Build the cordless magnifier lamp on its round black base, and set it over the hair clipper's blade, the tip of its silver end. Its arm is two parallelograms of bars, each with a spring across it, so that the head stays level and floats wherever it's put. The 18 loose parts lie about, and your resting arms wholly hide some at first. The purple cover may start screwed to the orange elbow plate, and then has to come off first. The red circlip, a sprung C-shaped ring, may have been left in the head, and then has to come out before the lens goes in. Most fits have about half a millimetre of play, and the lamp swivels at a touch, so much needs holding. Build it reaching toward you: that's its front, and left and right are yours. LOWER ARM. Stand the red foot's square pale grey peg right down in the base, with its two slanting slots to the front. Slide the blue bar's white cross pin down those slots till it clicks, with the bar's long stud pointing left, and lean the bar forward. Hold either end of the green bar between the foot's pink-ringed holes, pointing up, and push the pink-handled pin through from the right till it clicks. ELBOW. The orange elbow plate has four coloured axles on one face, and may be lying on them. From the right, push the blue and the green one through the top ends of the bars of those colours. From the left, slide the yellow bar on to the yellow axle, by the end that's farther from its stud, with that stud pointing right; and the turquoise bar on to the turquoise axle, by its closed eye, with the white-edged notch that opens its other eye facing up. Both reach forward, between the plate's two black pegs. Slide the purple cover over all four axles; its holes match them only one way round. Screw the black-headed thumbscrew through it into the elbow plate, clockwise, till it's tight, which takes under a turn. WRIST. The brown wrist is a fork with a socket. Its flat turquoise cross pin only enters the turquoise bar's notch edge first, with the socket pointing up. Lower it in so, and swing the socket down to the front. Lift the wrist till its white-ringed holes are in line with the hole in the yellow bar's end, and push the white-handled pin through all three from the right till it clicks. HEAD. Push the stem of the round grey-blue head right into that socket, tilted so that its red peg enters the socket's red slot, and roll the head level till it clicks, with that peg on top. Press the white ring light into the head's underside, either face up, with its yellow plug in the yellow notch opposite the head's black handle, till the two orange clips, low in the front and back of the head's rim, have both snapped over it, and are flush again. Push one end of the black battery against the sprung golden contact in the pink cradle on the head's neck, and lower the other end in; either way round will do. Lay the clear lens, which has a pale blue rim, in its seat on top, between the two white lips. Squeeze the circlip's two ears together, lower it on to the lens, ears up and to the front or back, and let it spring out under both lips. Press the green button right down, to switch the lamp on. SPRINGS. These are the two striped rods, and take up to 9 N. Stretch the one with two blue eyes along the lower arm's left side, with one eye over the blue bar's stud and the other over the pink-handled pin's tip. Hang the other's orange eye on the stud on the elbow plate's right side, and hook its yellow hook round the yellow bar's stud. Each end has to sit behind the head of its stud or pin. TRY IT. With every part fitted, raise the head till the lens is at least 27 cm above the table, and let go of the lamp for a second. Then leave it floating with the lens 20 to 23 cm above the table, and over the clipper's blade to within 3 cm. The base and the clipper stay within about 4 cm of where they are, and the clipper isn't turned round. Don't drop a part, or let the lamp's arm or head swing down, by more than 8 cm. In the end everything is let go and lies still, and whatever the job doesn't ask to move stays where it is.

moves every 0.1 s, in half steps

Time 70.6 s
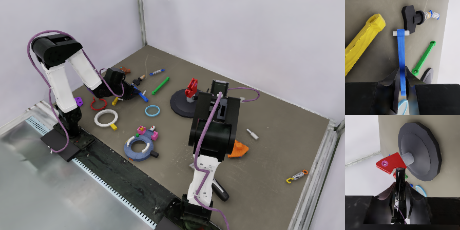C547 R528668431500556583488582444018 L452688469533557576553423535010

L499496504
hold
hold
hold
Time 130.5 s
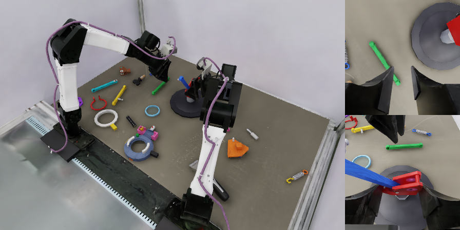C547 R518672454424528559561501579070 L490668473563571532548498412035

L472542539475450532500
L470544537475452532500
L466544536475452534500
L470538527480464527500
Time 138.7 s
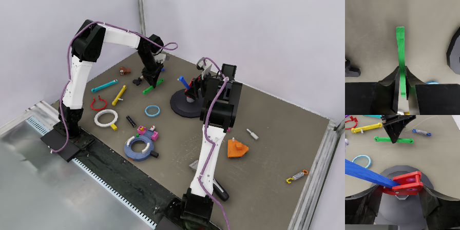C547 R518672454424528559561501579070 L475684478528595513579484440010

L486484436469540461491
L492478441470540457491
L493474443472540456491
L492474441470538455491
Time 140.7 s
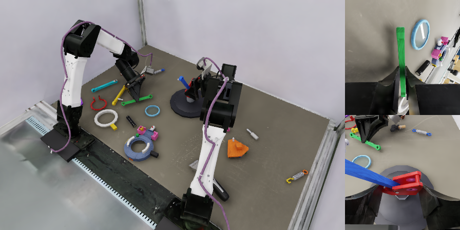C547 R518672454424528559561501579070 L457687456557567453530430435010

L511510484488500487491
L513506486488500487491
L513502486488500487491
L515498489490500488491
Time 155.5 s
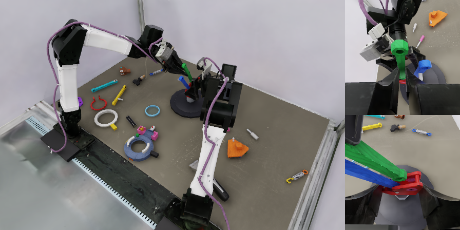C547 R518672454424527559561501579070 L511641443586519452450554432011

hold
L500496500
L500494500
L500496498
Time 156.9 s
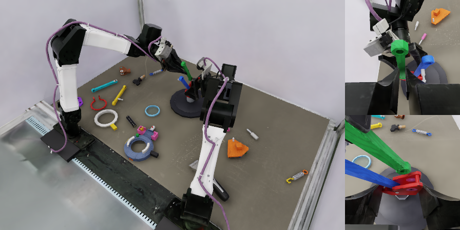C547 R518672454424527559561501579070 L510640446587519455452554431011

L507516497498506498490
L507518495498506498490
L505518495498506500490
L505518495498506500490
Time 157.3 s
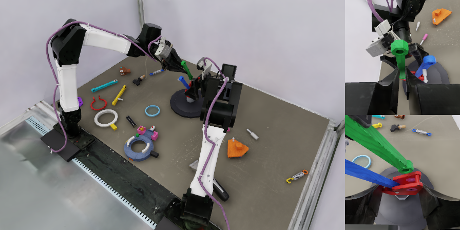C547 R518672454424527559561501579070 L510639446587518454453555431011

L505520497498506502490
L505520497
L502512498
hold
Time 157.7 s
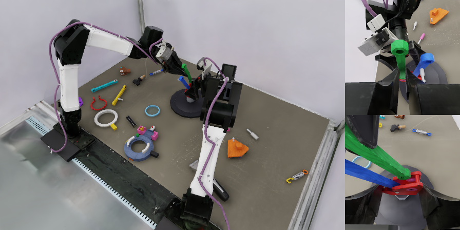C547 R518672454424527559561501579070 L511643445586518452451553431011

L500494500
L500494500
L500494502
L500494502
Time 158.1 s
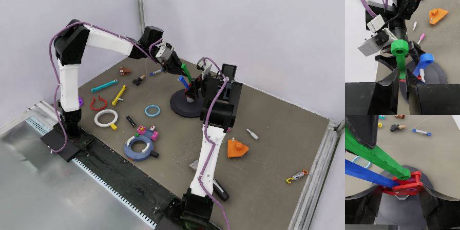C547 R518672454424527559561501579070 L511643445586518452450553431011

L500494502
L500494500
L500494500
L500494500
L500496500
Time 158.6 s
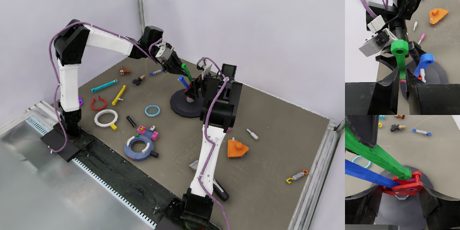C547 R518672454424527559561501579070 L511642446586518452451554432011

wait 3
L501500494
L504502489
L505502487500502500490
L504502491
L504502491
L504502491
L504502491
L504502491
L504502491
L504502493
L503502496
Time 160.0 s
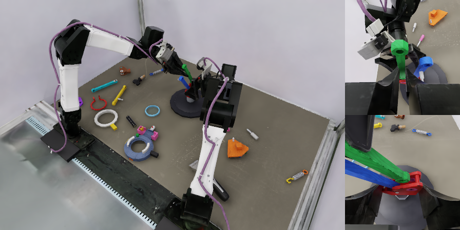C547 R518672454424527559561501579070 L511642444585518451450554433011

hold
L500504502
L500504502
L500506502
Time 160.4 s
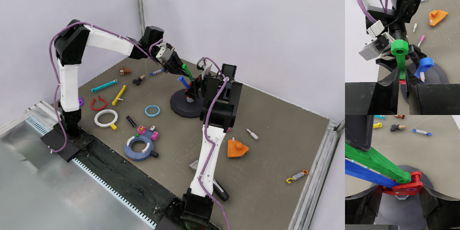C547 R518672454424527559561501579070 L511642444585517451450555433011

L498506502
L498506502
L498506502
L498506502
L498506502
L498504500
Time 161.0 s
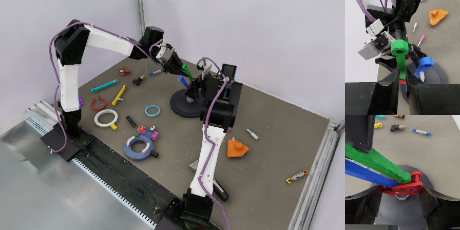C547 R518672454424527559561501579070 L511642444586518451450555433011

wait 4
L497498504
L496498507
L496498507
L496496507
L496496507
L497496505
L497498505
L497498505
L497496505
L498496502
L500496500
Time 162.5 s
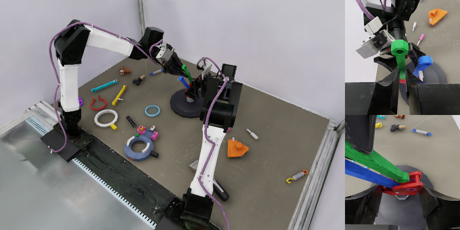C547 R518672454424527559561501579070 L511643444586518452450554432011

L500494500
L500494498
L502494498
L502492500
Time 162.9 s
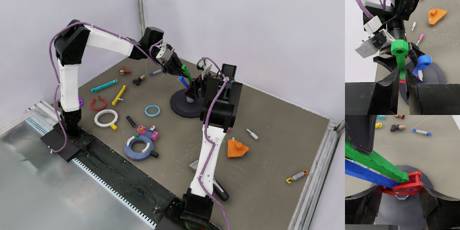C547 R518672454424527559561501579070 L511643444585519452450553432011

L502492500
L502496500
hold
hold
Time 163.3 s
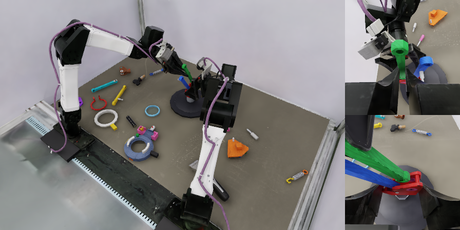C547 R518672454424527559561501579070 L511642445585518451450554433011

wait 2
L502502502
L501504504
L503506505
L503510505
L505514505
L507518506
L507520507
L508522510498500502490
L508520510
L510518510
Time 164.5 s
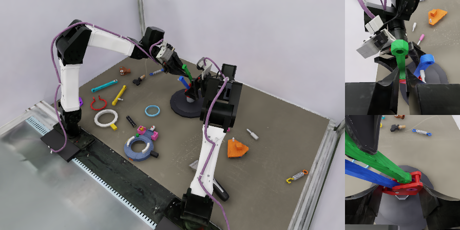C547 R518672454424527559561501579070 L511643445585518450449554433011

L510520512
L508518512
L506514509
L504510509
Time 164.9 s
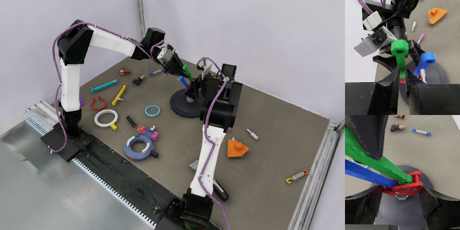C547 R518672454424527559561501579070 L512645446585518450449553432011

L505508507
L505508507
L505508507
L505508507
L505508507
L503504505
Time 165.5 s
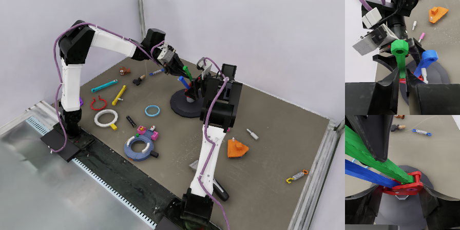C547 R518672454424527559561501579070 L512646446585518450449553432011

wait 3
L500502502
L500506502
L501510504
L503514505
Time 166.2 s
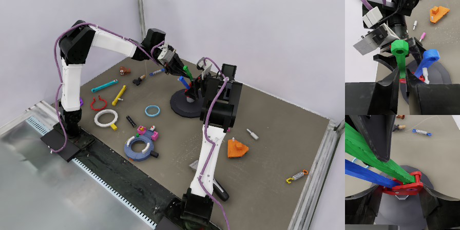C547 R518672454424527559561501579070 L513646447585517451450554433011

L503516505498498502490
L503516505
L503514505
L503514505
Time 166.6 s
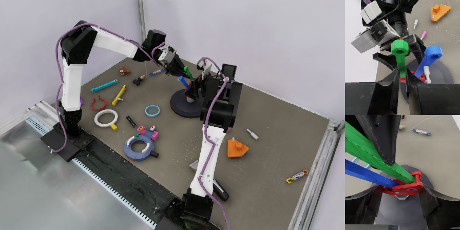C547 R518672454424527559561501579070 L513647448585517451450555433011

L502514502
L500510500
L500506500
L498504500
L498504500
L498504500
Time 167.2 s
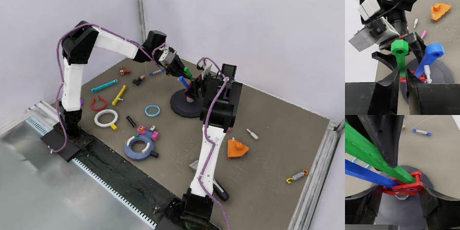C547 R518672454424527559561501579070 L514648448585517451450554432011

L498504500
L498504500
L498504500
L500504500
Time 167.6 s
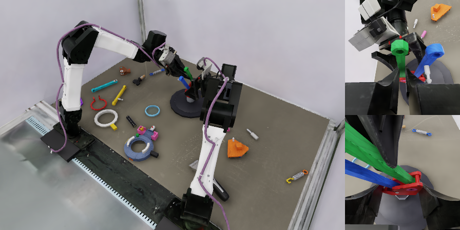C547 R518672454424527559561501579070 L513648448585517451450553432011

L500504500
L500504500
L500504500
L501504496
L504504491500502500490
L502504490
L501504494
hold
L500504498
L501504496
L501504496
L500502498
L500502498
L498502498
L498504498
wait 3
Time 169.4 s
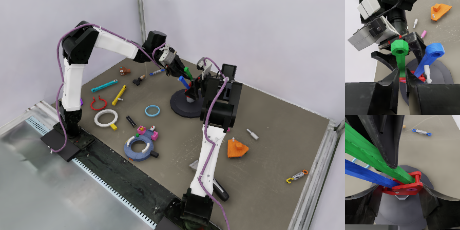C547 R518672454424527559561501579070 L514649448585517451450553432011

hold
hold
hold
R500500500500500500518
R500500500500500500518
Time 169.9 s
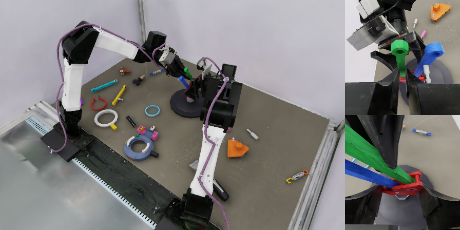C547 R518672454424528559561501579077 L513649448585517451450553432011

R500500500500500500517
hold
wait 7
R516496491
R530492482
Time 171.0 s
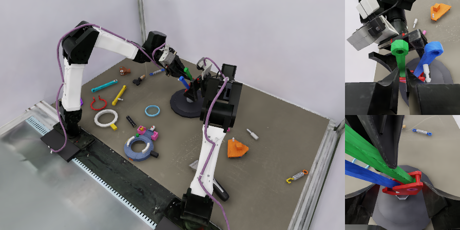C547 R518673454424528558561502579086 L513649448585517451450553432011

R544490472500502500500
R548484465500502500500
R563486450498512498460
R568484436497518495460
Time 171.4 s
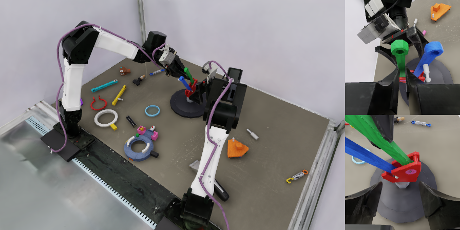C547 R525676448425530559564506577062 L513649448585517451450553432011

R559476439500520492463
R564474444500526488489
R568484446497532483493
R560492457497530485500
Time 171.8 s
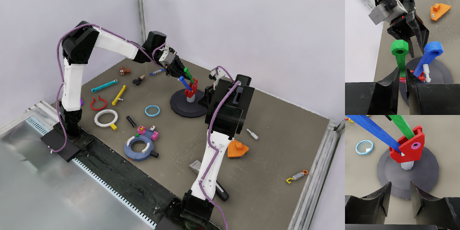C547 R532676437433535565572509569038 L513649448585517451450553432011

R568498457497536483500
R572500455495538483500
R565498462497534483500
R571492461497536483500
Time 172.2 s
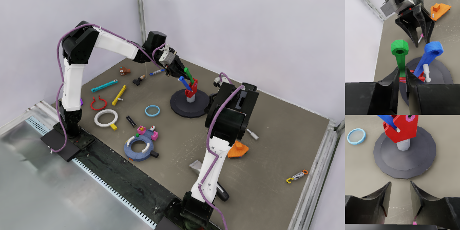C547 R539680429445543571581510557038 L513649448585517451450553432011

R576492458498540481500
R565496462497534485500
R570496457495536485500
R570494465497534483500
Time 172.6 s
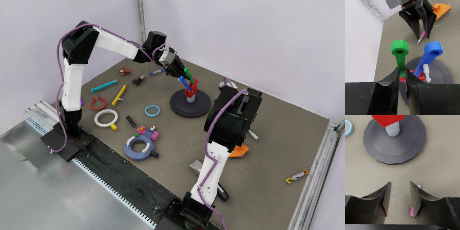C547 R546682421458549576589508544038 L513649448585517451450553432011

R565498460495534483500
R553492472499526485500
R549490479501524486500
R546488485502522488500
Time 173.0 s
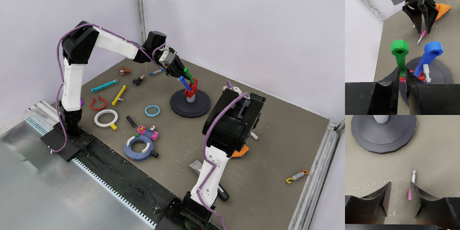C547 R551684415468554578594506534038 L513649448585517451450553432011

R545492481500522488500
R542488484502520488500
R539484488502518488500
R537484489504516489500
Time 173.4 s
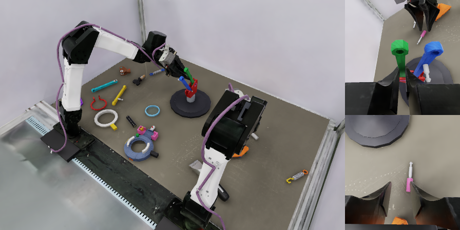C547 R554685412474557578596505528038 L513649448585517451450553432011

R537484489504514491500
R535486489504514491500
R533486490504514491500
R527484495504512491500
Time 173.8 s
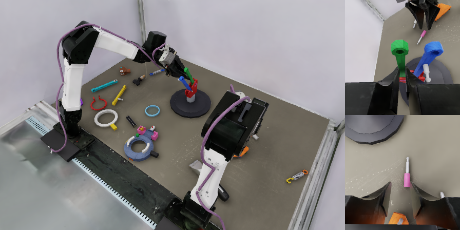C547 R556686410478558578597505524038 L513649448585517451450553432011

R525480499506510491500
R524478503506508491500
R524478503508506491500
R522480502507506493500
